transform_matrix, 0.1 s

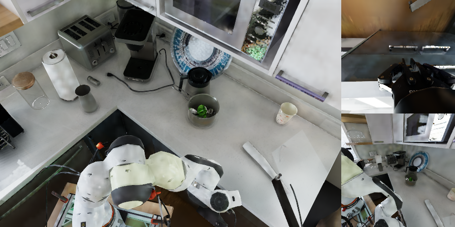R 219 -522 -83, 31 -12 -94, 43 90 3, 25. Camera -168 -367 1176, 55 14 -82, 24 -97 0
matrix: -0.850 0.427 0.309 0.219 0.411 0.904 -0.119 -0.522 -0.330 0.026 -0.944 -0.083; gripper: 0.025

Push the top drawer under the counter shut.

matrix: -0.843 0.443 0.305 0.228 0.418 0.896 -0.147 -0.539 -0.339 0.004 -0.941 -0.089
